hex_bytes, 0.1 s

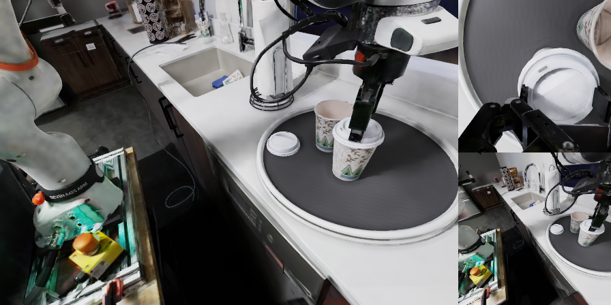R 215 300 359, -1 100 0, 56 1 83, 70. Camera 447, -10 67 74, 99 15 0

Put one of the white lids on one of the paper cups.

80E7F9826800800800A67
